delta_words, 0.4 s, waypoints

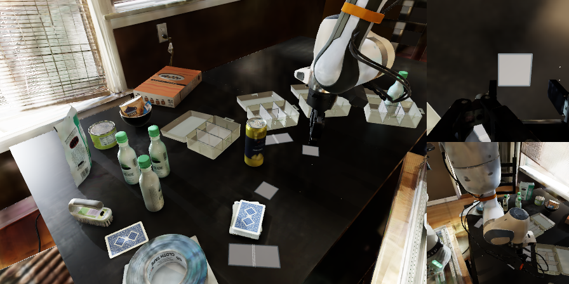R 287 489 662, 0 100 1, -27 1 -96, 62. Camera 546, -2 60 80, 100 3 0

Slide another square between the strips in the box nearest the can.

R right 4 down 48 away 2 tipaway 0 open 1
